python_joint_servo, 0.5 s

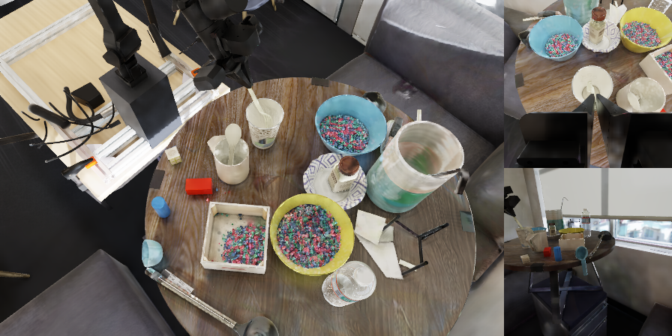R joints 12 84 70 -40 0 0, 378 80 192, 59 13 -80, 20 -98 -1, 1. Camera 703 -281 744, -30 34 -89, 75 66 1
arm.servo_j([0.206, 1.462, 1.224, -0.695, -0.003, 0.008])
arm.gripper.move(0.001)

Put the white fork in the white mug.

arm.servo_j([0.178, 1.513, 1.423, -0.887, -0.047, -0.034])
arm.gripper.move(0.000)
